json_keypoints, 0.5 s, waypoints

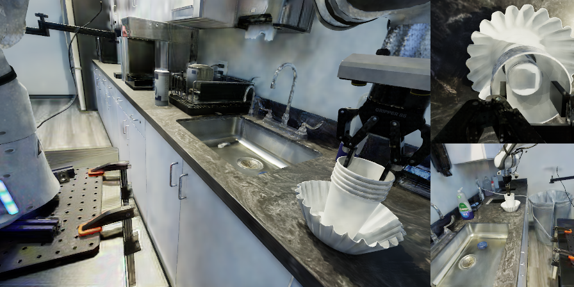R 583 -313 144, 0 0 -100, -26 97 0, 52. Camera 194 -481 300, 43 81 -40, 90 -42 11
{"arm": {"points": [583.3, -313.0, 264.1, 592.6, -348.0, 144.2, 574.2, -278.5, 144.0]}}

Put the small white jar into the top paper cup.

{"arm": {"points": [581.6, -312.8, 298.1, 591.5, -348.0, 178.1, 573.3, -277.4, 178.1]}}
